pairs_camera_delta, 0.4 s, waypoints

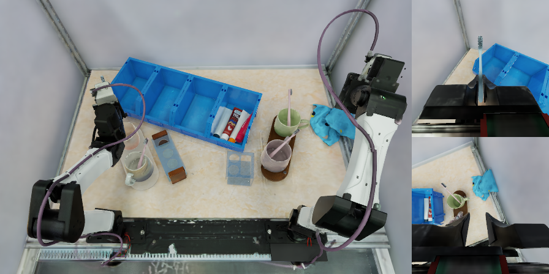R 424 -97 786, 30 -25 92, 92 32 -21, 42. L -337 -126 941, -35 -76 55, 94 -31 16, 9. Camera 964, -3 -49 -87

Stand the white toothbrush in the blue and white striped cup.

R: position x=+0 y=+0 z=+0 rotation rx=+0.0 ry=+0.1 rz=-0.1 grip=+1 | L: position x=+7 y=+42 z=+41 rotation rx=-0.6 ry=+0.3 rz=+0.4 grip=-9
